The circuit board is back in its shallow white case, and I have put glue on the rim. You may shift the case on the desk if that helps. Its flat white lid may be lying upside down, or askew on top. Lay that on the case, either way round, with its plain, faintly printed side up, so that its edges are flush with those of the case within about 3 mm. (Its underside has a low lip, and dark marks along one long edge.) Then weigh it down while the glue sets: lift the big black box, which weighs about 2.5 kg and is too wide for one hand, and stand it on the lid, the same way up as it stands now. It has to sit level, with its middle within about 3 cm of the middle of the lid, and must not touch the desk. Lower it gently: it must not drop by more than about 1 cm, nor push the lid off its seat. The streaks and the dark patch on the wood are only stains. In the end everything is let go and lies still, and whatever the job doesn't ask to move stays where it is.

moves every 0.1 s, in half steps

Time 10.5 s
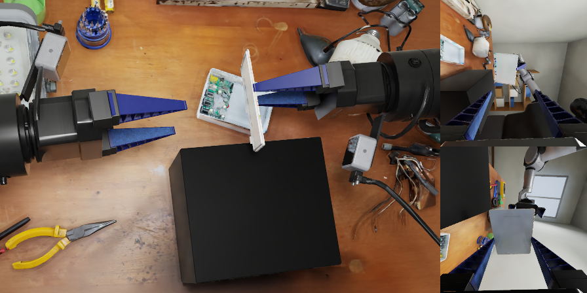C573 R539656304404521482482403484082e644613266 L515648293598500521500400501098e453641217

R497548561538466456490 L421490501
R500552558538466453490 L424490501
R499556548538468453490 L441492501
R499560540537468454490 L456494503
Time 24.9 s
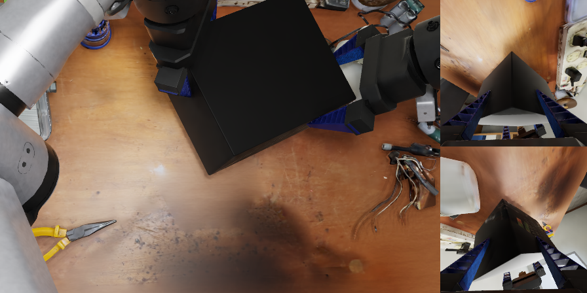C573 R569679313449585492470473409104e647593271 L528678322530595490531500595104e472611273

R460468530505500511500 L546480508502504487500
R458466526505500511500 L547480505502504487500
R456466520505502511500 L547480500500504489500
R457468516505502511500 L547480497500504489500
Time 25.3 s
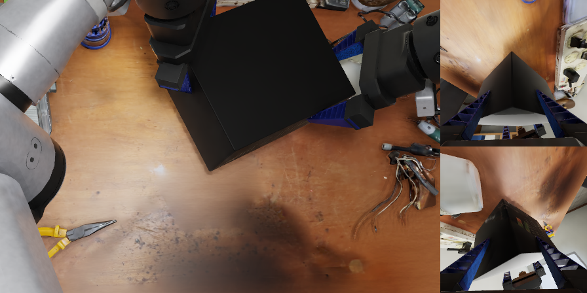C573 R570679314449585492470473408104e646593271 L528678323530595490531500595104e474611274

R457466516505500511500 L547480497502506487500
R459466517505500511500 L547478497502506487500
R459466517505500511500 L547478497502506487500
R457466516504500510500 L548478496502504487500
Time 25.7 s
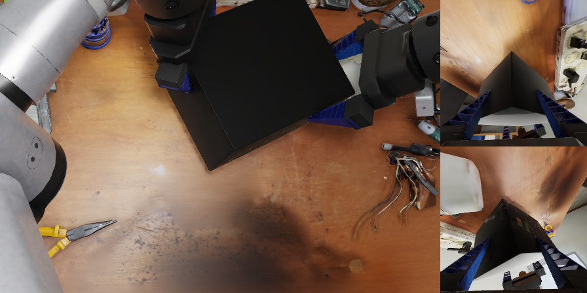C573 R570679315449585492470474408104e646594271 L528678323530595490531500595104e474611274

R457466516504500510500 L548478496502504487500
R457466516505502511500 L548478496502506487500
R457466516505502511500 L547478497502506487500
R457466516505502511500 L547478497502506487500
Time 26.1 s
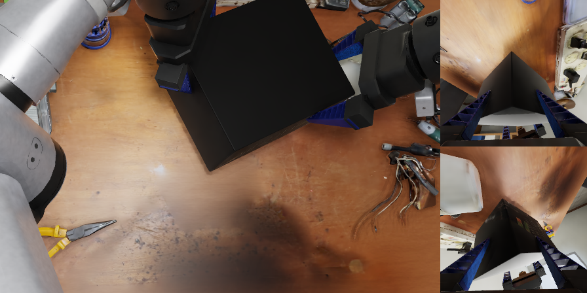C573 R570680315449585492470473408104e646594271 L528678323529595490531500595104e474611274

R457464516505500511500 L547478497502506487500
R457466516505500511500 L547478497502504487500
R457466516505500511500 L548478496502504487500
R457466516505500511500 L548478496502506487500
R457464516505502511500 L547478497502506487500e506492506
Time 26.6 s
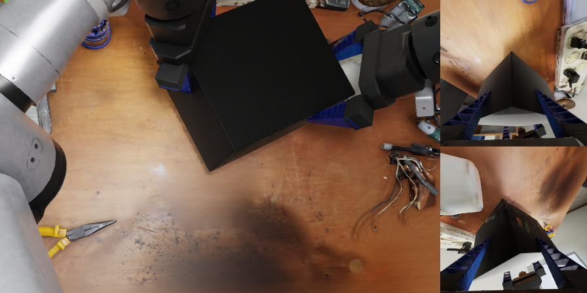C573 R570680315449585492470474408104e646594271 L528678323529595490531500595104e474611274

R457464516505502511500 L547478497502506487500
R457464516505500511500 L547476497502506487500
R459464517505500511500 L547476497502504487500
R457464516505500511500 L547476497502504487500
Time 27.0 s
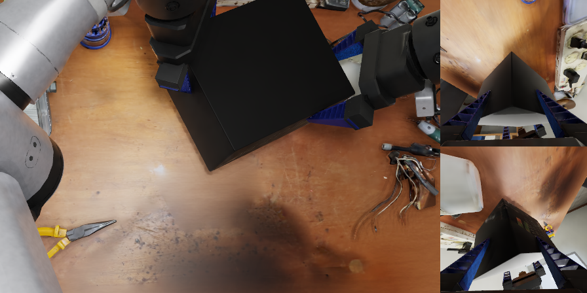C573 R570680315449585492470474408104e646594271 L528679323529595490531500595104e473610274

R457464516505500511500 L547476497502504487500
R457466516504500510500 L547476497502506487500
R457468516504500510500 L547480497502506487500
R459468514504502510500 L548482496500504486500
R461472515505502509500 L548488496502504484500
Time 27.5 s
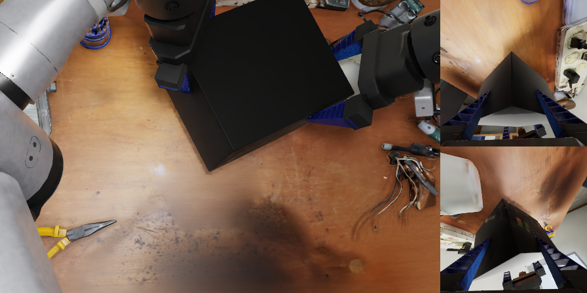C573 R569680315449586492470473408104e646594271 L527679323529595490531500595104e473610274

R461476515504500507500 L548492496502504484500
R461478515504500507500 L548492496502504484500
R461478515505500509500 L547490497500506486500
R466480513505500509500 L544490497502506487500
